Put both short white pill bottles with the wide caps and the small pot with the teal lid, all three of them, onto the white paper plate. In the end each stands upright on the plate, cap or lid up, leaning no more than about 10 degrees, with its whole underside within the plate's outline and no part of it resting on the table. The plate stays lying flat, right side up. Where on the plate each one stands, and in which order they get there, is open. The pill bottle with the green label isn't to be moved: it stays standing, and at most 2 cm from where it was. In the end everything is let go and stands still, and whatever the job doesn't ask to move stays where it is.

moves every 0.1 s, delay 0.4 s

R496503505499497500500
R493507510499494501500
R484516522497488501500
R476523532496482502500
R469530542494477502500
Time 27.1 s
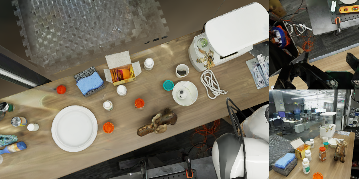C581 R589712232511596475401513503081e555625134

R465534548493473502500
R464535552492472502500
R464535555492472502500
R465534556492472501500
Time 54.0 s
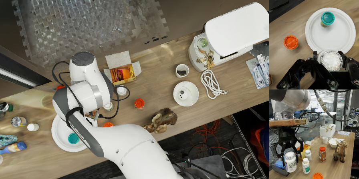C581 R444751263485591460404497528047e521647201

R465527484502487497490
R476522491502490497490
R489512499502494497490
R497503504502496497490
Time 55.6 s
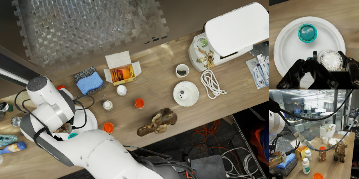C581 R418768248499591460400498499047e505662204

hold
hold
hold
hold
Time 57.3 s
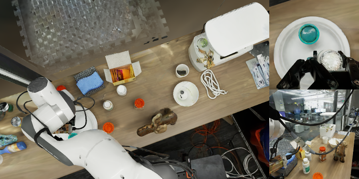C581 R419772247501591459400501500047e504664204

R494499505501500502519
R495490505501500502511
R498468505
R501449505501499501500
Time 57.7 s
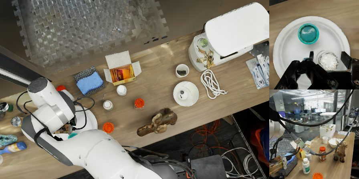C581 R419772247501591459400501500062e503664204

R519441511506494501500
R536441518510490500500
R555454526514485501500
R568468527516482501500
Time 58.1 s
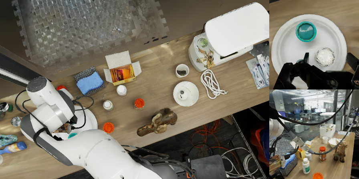C581 R417770249499592461400499500081e504663203

R575482529517480503500
R576491528518480504500
R577497526519479505486
R576499525519479506486
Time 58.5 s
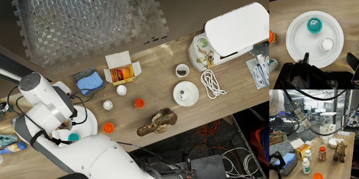C581 R423754257502596472400499491081e509655200

R576501523519478507489
R576502522519478508500
R575505522518478509500
R574506522518478510500
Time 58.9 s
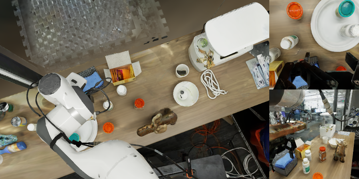C581 R442751271501600492404499473074e519643194

R569509520517480510500
R563510517515481510500
R547511509511486508500
R533510502508489506500
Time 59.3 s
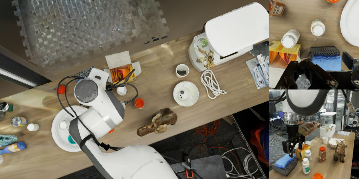C581 R462752283493599511411498453067e529636189

R516506496505493504500
R506502492503495503500
R501499491501497502500
R501498491501498502500
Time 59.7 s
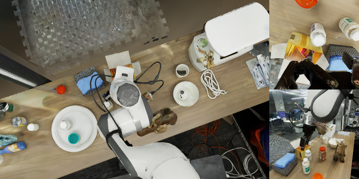C581 R479756292481596523420499440067e536634189

R503498492
R504498493
R505499493
R504498495
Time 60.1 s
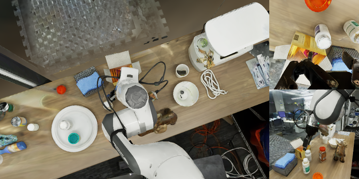C581 R482757292479595525423499436067e538634189

R502499497
hold
hold
hold
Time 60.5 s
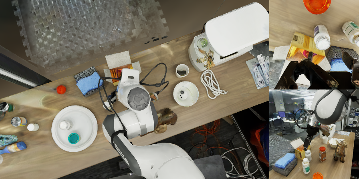C581 R482757291477594525423499436067e538633188

hold
hold
hold
hold
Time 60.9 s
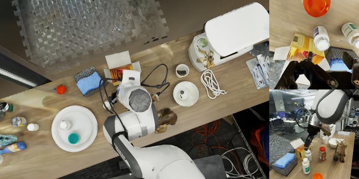C581 R482756290477594525424499435067e539633188

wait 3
R500509502
R501517503
R502530505
R503541506501500499500
R503545505
R503545505
R502536504
R501528504
R500518504
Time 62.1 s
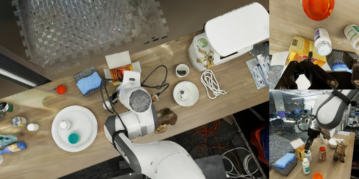C581 R483762290477594526423499436067e538634191

R499512505
R499508505
R499507506
R499505506
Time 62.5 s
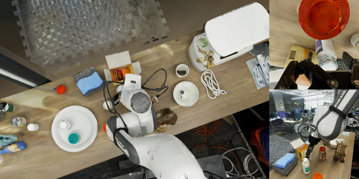C581 R484774290477594526423498437067e536639198

R499504506
R499503506
R499503505
R499503505501498499460
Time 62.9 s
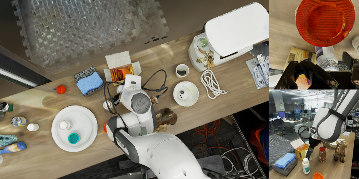C581 R484776290477594526423498437067e536640199

R499504504501499499460
R499503503500500499460
R499502502500500499460
R498500501500500500460
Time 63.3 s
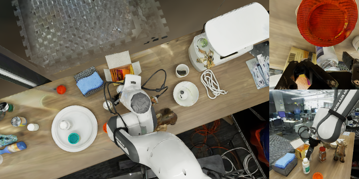C581 R484776290477594526423499436067e536641200

R499500499499501500460
R500500499499501500460
hold
R500492498
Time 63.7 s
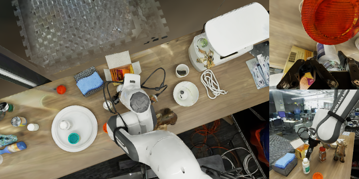C581 R483777292478594526424500435047e535641200

R500483498
R500461498
R501440497
R501422495
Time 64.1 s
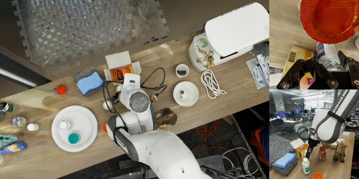C581 R483777292478594527424500435047e535641200

R501412491499499500490
R491424479499490500490
R481439468499481500490
R470461459499472500490
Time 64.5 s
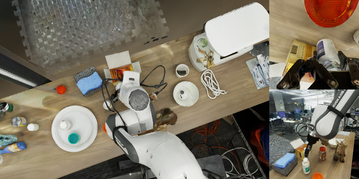C581 R483770294478594527424500436047e536639197

R465477454498466500490
R464489453498463500490
R463495454499462501490
R462498456499462501490
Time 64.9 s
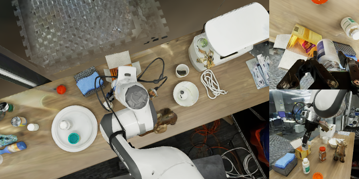C581 R478748291476594525430501428047e539631185

R461500457499461501490
R459504459499461502490
R457507461499461502490
R456514464498462502490
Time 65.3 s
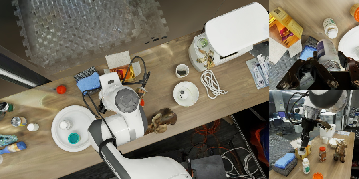C581 R466746279470594514459501409047e538630181

R455518465498462503490
R455526467498463503490
R455532469498463502490
R461539474499468502490
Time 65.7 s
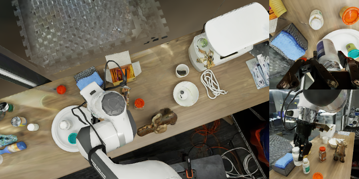C581 R456747268468595504492501400047e537630181

R466544478499473502490
R476539486499481502490
R483532494499488502490
R489518500500493503490
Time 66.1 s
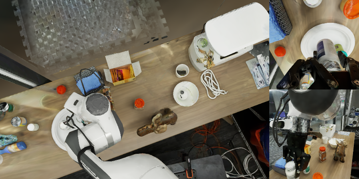C581 R442756256469594490531500405047e533635189

R492506503501496503490
R494498503502497502490
R496494502502497502490
R496494501502497502490
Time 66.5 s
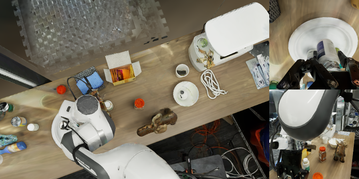C581 R437768251472594483547498412047e528641197

R497495500501498502490
R497495499
R498496499
R499497499
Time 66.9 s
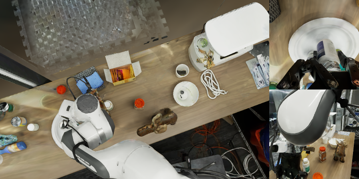C581 R435771251471594482548498413047e528643199

R500497499
R501498499
R501498499
R502498499
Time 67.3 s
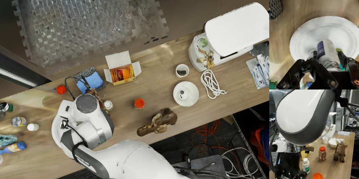C581 R435770251471594482550499413047e528643199

R502499499
R502499499
R502500498
R501500498
R501500497
